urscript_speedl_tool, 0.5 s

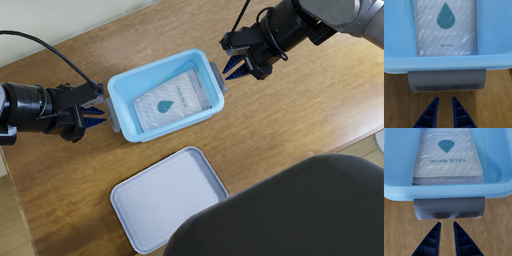R 88 739 344, -56 80 -20, -34 -1 94, 14. L -212 740 236, 55 81 20, 34 0 -94, 13. Camera 853, 0 96 27, 100 0 0

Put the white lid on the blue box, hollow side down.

speedl(in_tool([0.001, 0.000, -0.035, 0.01, 0.08, 0.00]), a=5) # right
rq_move(255) # right
speedl(in_tool([0.003, -0.001, -0.035, -0.01, 0.09, 0.00]), a=5) # left
rq_move(255) # left
